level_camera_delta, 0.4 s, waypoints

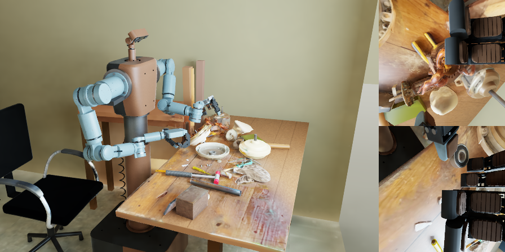R -45 796 1834, 13 99 -1, -99 13 2, 25, tips -68 -76 104, -78 -119 114, -49 -115 106, -14 -81 61, 5 -92 53. L 162 703 2168, 53 83 -19, -20 34 92, 147, tips -81 47 121, -118 210 87, -92 222 82, -12 82 61, 8 92 53. Camera 848, 0 34 94, 100 0 0

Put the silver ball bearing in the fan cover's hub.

R647490489500501499497t500500500i500499500r500500501l500500500 L500500500500500500501t500500500i500500500r500500500
